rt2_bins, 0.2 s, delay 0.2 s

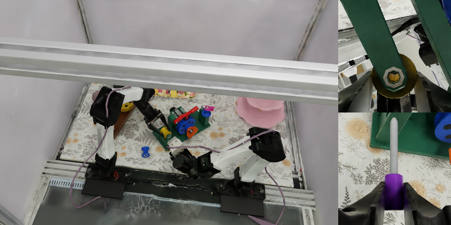R 103 -10 102, 77 52 -37, 63 -70 34, 18. L 210 71 110, -28 -65 -70, 60 -69 40, 39. Camera -585 -59 1262, 62 8 -78, 13 -99 0

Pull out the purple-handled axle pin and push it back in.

0 128 128 127 128 127 128 255 128 128 128 128 128 128 255
